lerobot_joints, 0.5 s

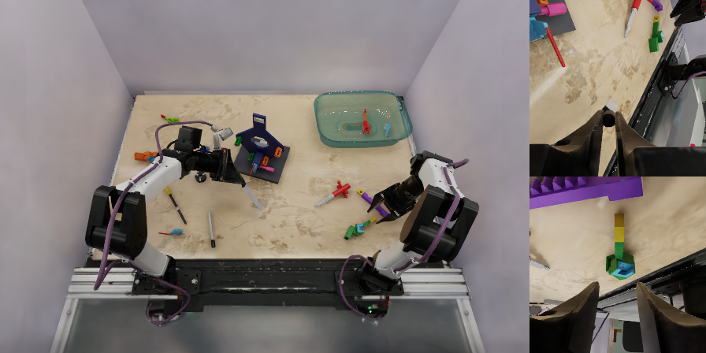R joints -26 91 59 -68 -11 33, 195 -342 75, -9 24 -97, -87 -50 -5, 41. L joints -14 90 57 -20 55 -9, 286 86 139, 12 -88 -47, -46 -47 75, 13. Camera -155 12 954, 48 0 -87, 0 -100 0
{"right_j1.pos": -26.2, "right_j2.pos": 90.6, "right_j3.pos": 58.9, "right_j4.pos": -68.4, "right_j5.pos": -10.6, "right_j6.pos": 32.6, "right_grip.pos": 48, "left_j1.pos": -14.2, "left_j2.pos": 90.3, "left_j3.pos": 56.6, "left_j4.pos": -20.1, "left_j5.pos": 54.7, "left_j6.pos": -9.4, "left_grip.pos": 15}

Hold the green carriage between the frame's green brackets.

{"right_j1.pos": -27.0, "right_j2.pos": 91.4, "right_j3.pos": 57.3, "right_j4.pos": -67.6, "right_j5.pos": -12.6, "right_j6.pos": 31.0, "right_grip.pos": 49, "left_j1.pos": -14.2, "left_j2.pos": 90.3, "left_j3.pos": 56.6, "left_j4.pos": -20.1, "left_j5.pos": 54.7, "left_j6.pos": -9.4, "left_grip.pos": 0}
